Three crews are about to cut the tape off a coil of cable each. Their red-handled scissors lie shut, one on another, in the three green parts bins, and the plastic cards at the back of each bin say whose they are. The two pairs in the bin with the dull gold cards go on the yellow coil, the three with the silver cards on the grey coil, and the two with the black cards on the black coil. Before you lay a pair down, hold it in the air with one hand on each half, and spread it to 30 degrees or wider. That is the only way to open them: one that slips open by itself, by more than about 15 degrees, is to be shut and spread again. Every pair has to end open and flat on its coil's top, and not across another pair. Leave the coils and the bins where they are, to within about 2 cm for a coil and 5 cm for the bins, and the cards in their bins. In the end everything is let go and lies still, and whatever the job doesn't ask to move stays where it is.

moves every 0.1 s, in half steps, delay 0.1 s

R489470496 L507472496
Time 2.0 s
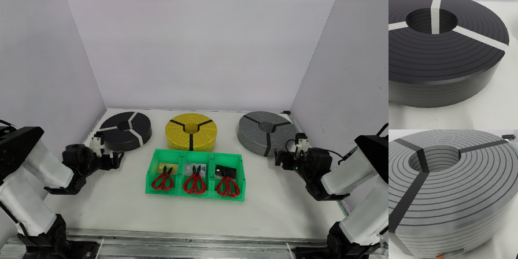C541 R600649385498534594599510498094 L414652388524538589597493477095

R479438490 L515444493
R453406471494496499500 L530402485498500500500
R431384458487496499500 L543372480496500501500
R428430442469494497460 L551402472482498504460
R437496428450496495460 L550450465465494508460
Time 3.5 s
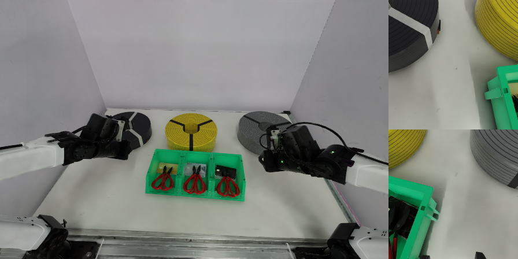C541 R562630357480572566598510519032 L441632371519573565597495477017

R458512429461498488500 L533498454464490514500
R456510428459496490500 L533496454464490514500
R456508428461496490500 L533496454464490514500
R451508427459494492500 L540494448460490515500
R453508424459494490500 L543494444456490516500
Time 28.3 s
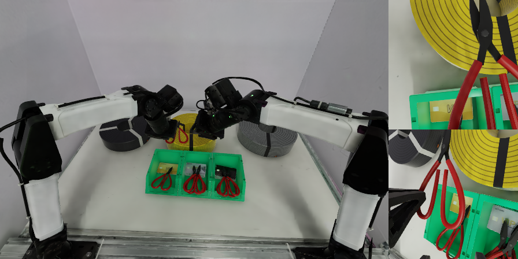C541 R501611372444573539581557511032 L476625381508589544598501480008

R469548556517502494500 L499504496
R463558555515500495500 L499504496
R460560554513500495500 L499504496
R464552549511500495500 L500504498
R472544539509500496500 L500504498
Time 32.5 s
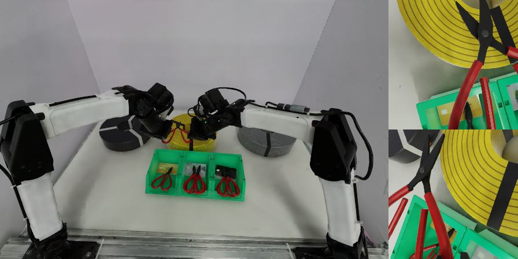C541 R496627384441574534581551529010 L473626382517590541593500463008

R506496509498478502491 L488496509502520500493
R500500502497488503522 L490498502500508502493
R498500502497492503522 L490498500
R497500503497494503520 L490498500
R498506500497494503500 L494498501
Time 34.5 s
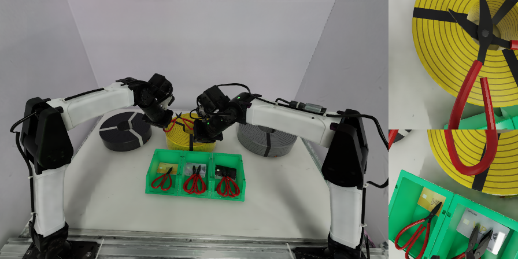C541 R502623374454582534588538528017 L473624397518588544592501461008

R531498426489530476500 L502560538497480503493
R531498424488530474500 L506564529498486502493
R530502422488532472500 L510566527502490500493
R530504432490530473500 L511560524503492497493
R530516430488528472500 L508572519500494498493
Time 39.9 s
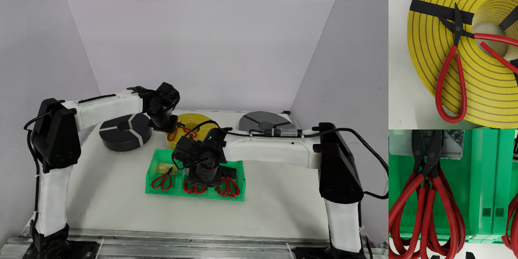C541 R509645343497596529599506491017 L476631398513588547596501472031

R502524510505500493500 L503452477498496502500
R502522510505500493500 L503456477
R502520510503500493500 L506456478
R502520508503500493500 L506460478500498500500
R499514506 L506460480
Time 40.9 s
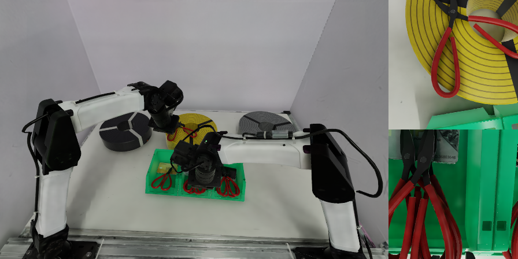C541 R509649344502595530600501491017 L476628392509590543596503473031

R498494500 L503466497
R498496500 L502474498
R498496500 L500486498
R498496500
R498496498 L500506500
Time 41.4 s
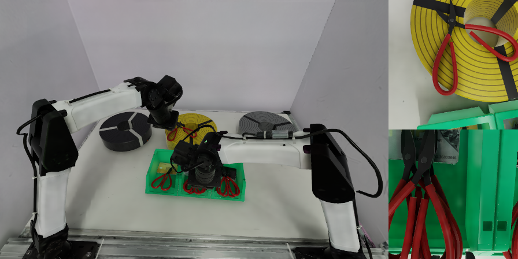C541 R509649344502595530600501491017 L477623392511588546596502474031

R498496498 L500508502
L502506502
L502506502
L502506502
L502506502
L502506502
L500506502
L500506502
R502506500 L502506502
R502512500498500498500 L502506502
R504518499497500497500 L502506502
R503524497497500495500 L500506502
R503530495496500493500 L500506502
R505536495496500493500 L500506502
R505534497496500493500 L502504502
R506530499497500495500 L500504502
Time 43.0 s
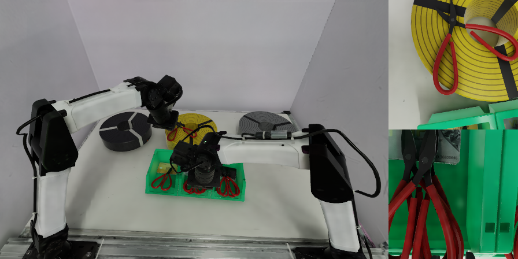C541 R509649344502595530600501491017 L477622392510588546596502474031

R505524497497500495500 L500504502
R505524497497500495500
R505526495497500495500
R505526497497500495500
R505524497497500495500
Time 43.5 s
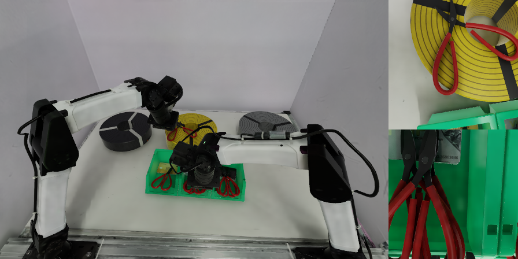C541 R509650344502595530600500491017 L477623392510589545596502474031

R505518497
R505510497
R503504497
R503502497
R503502497
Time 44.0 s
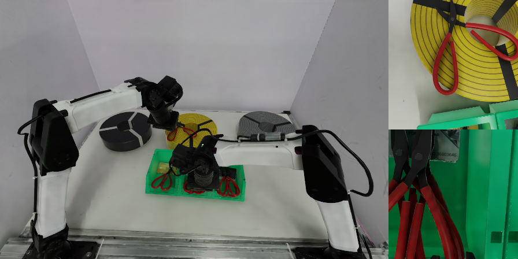C541 R509653344504596529600499491017 L477623392510589545596502474031

hold
hold
hold
hold
hold
hold
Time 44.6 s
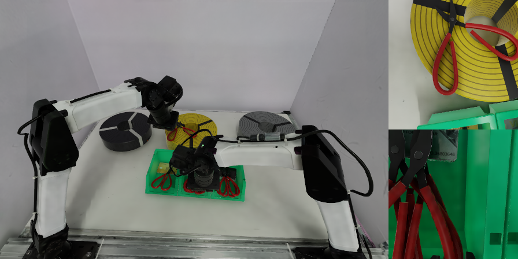C541 R510653344504596529600498491017 L477623392510589545596502474031

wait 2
R500494498
R500492498
R500492498
R498492500
R498492500
R496492501
R496492499
R496492499
R496494501
R498494500
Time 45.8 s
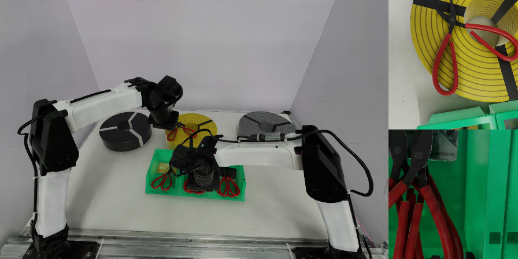C541 R510653344504596529600498491017 L477623392510589545596502474031

hold
hold
hold
hold
hold
R497498503
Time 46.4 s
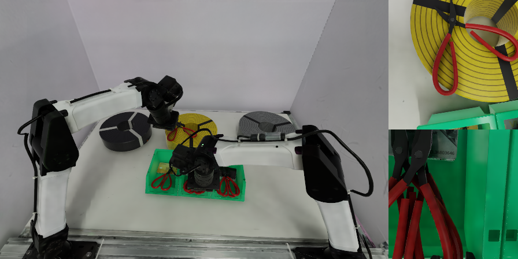C541 R510653344505596528600498491017 L477623392510589545596502474031

R497498503
R497498503
R497498503
R498498502502500502483
R498498502502500502483
R500500502502500502492
R500500502502500502492
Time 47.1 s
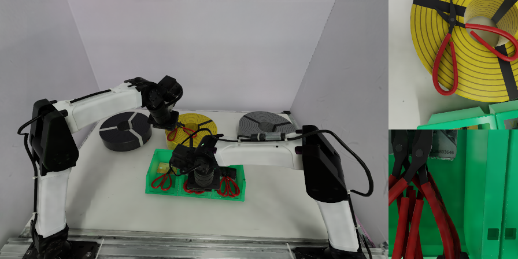C541 R510652344505596528600498491009 L477623392510589545596502474031

R500500502502500502492
hold
hold
hold
hold
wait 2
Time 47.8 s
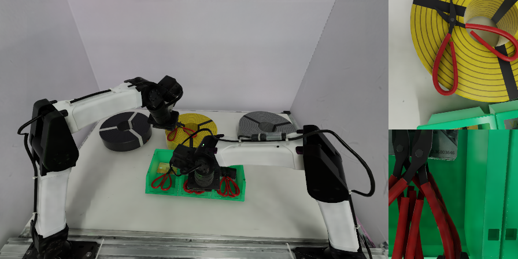C541 R510653344504596529600499491009 L477623392510589545596502474031

hold
R498478502503500503492 L516494478496504491500
R497456505506500509492 L533486456492508481500
R495434505507500515492 L549478432489512470500
R495414505511500520492 L557470414488514464500
R495408505511500522492 L554462408488514462500
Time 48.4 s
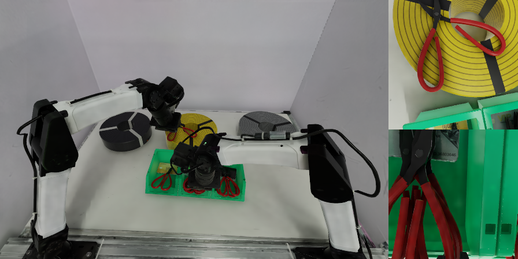C541 R509649344501595530600502491009 L481624388517589541595495470031

R498404502511500522492 L557448412491514457500
R500404502511500522492 L557450414491512457500
R502410502511500522492 L554458417489512459500
R523420513511504512492 L557460414487514458500
R544434525509506502492 L557460412487514458500
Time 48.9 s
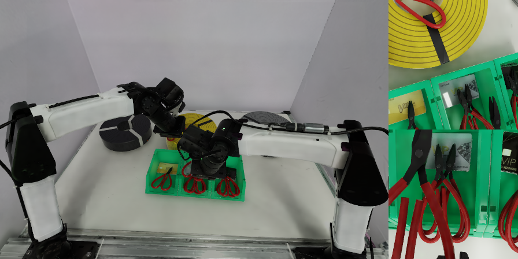C541 R509632344487592536598517492009 L491618374539586534590474464031

R554450531507508494492 L553460415487512458500
R571470546506512482492 L550458421488512462500
R576480547506512478492 L546460431490510463500
R571482544505510476492 L539464442491510469500
R560482540504508479492 L530472449492508473500
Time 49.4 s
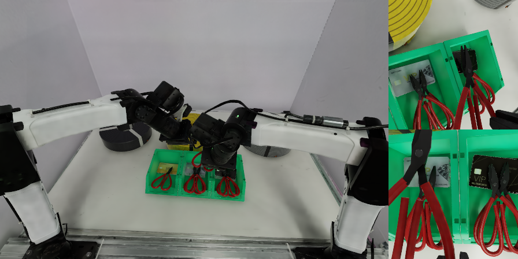C541 R518627350494592539598513486009 L500614362557578525580455461031

R550482534504506483492 L518474461494506481500
R541484528505506485492 L508478472497504486500
R534490523503504485492 L502480479498504490500
R529490520503504487492 L498484482498502492500
R525492521501502487492 L498484480498502492500
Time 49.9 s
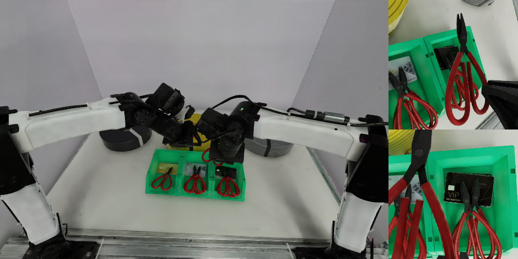C541 R526626354503592540598505482009 L503613359563575522576448460031

R523492522502502489492 L496484482499502494500
R523494522501504487492 L496486482499502494500
R523496520501504487492 L500490490
R518496517502502489492 L501500494
R511500514502502491492 L502506498
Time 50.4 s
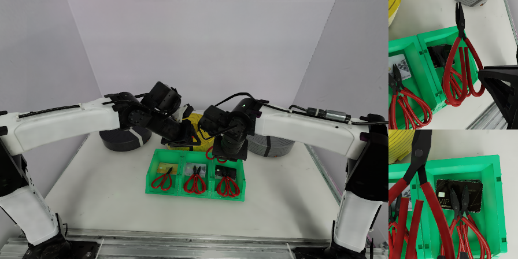C541 R530625357506591540598502480009 L503610356565572522574445460031

R508500510500500492492 L502508500
R506500509500500492492 L500508502
R506502509500500492492 L500508502
R506502509501500494492 L500508502
R504502509501500494492 L500506502
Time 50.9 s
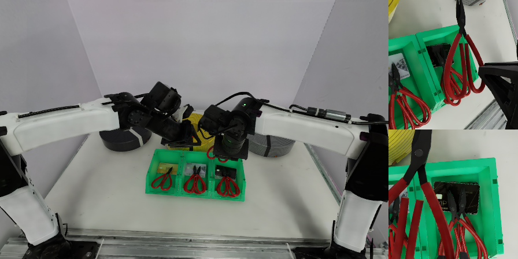C541 R530625357508591541598501480009 L503610356566572521573445460031

R504504507 L500506502
R501502504 L500506502
L500506502
L500506502
L500506502
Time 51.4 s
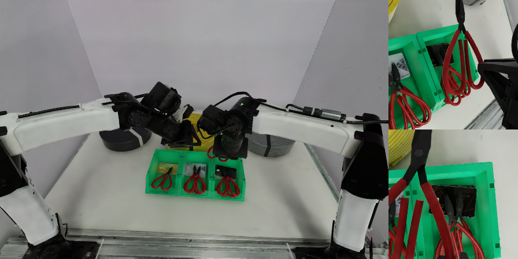C541 R531626358510591541598498480009 L503610356566572521573445460031

L500506502
L500504502
L500504502
L500504502
hold
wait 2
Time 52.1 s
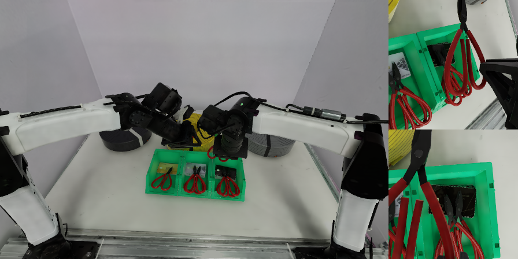C541 R531625358510591541598498480009 L503611356565573521574445460031

hold
L517514521506500499500
L535528539510498500500
L538528541510498500500
L543530540509502496500
L546510535512504491500
L550494534514506487500
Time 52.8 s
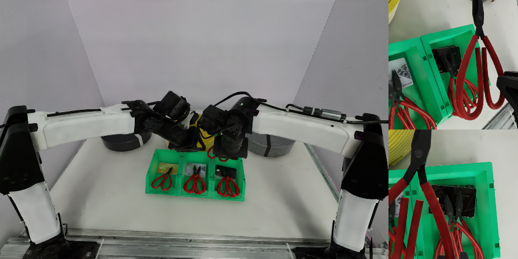C541 R531625358510591541598498480009 L507619359563575520575447461031

L548490531512506487500
L538492523508506490500
L530488514507506492500
L522486507505506495500
L520486506503506495500
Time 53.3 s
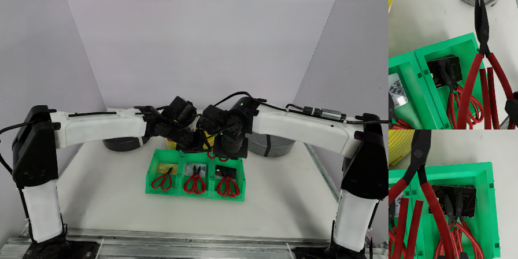C541 R531625358510591541598498480009 L513625363565573521574446459031

L517488504502506498500
L517490504502506498500
L515492503502506498500
L513492501502506498500
L510486500502506498500
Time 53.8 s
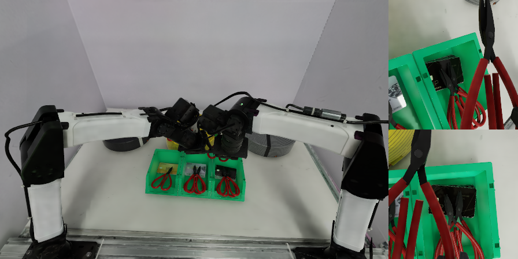C541 R531625358510591541598498480009 L514627364564574520574446459031

L510482500502506498500
L509482502503506497500
L506482501503504497500
L506482501
L504484501
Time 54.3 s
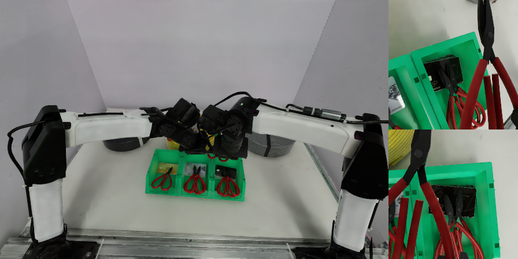C541 R531625358510591541598498480009 L515628364565574519573446459031

L504486499
L500494498
hold
hold
hold
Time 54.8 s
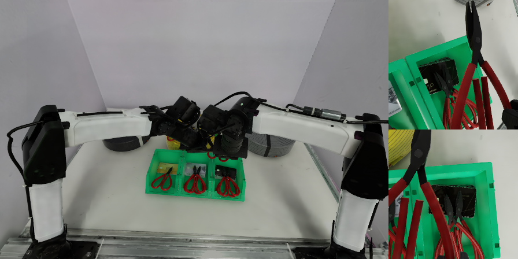C541 R531625358510591541598498480009 L516626364566573519572446457031

hold
hold
hold
L500498500500500500469
L500498500500500500469
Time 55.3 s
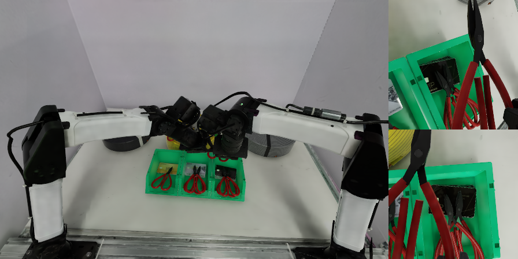C541 R531625358510591541598498480009 L516626364565573519573446457024

L500498500500500500483
L500500500500500500493
L500500500500500500493
L500500500500500500493
R511500502500486500492 L493498508500514500493
R521502502500472500492 L487498515498528502493
R529502504502460498492 L484498520498542502493
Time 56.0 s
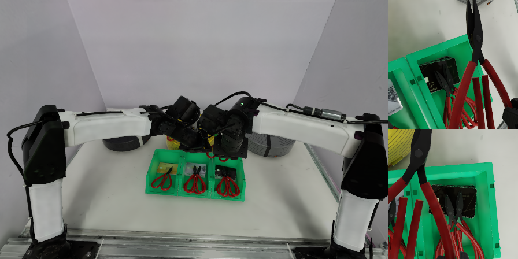C541 R531625358510591541598498480009 L516626364566573519572446457008

R536504505499452496492 L485502518496552501493
R532508507499448496492 L481504518494552501493
R528510508497444497492 L480508519494552501493
R519512504497458497492 L483510508492538502493
R508510498495470497492 L485510497492524502493
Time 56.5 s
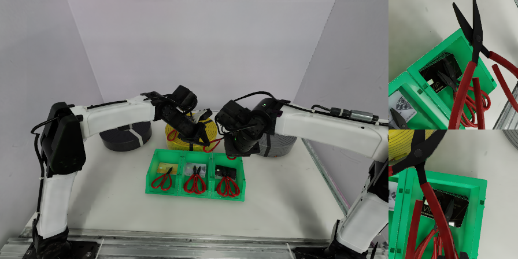C541 R538624360499590544600498506009 L514624370567574500557448437008

R498512492496482499492 L485510489492514502524
R496512493496488499492 L491510488492508502524
R499512494496492499492 L494510491494504501521
R499510494496494501492 L499508494494504499500
R499508494 L499508496
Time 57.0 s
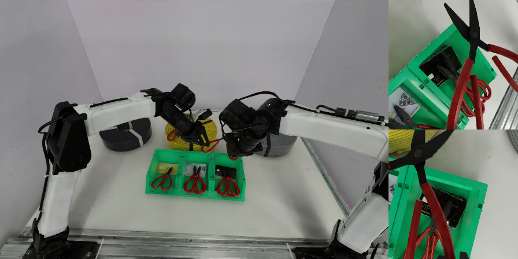C541 R538625360497590543599496515009 L512624370567574494553447434031

R499506496 L500508498
L494490510506496501500
R498496502 L488470519516490501500
R500496502 L480444529529486500500
L474422538538480498500
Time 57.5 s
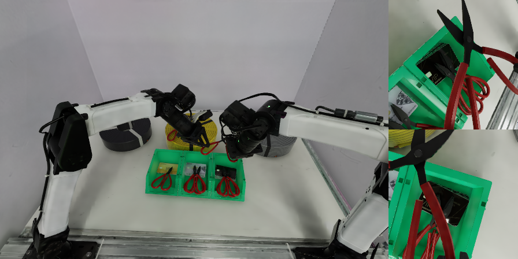C541 R538626360496591542598497517009 L512625369566574493552447434031

R526500517500510500492 L467426517536474505486
R550504534500520500492 L464442495530468514486
R550504534500520500492 L471466488519472514490
R559504538500524500492 L477494480510472518500
R558504539500524500492 L475514471503470522500
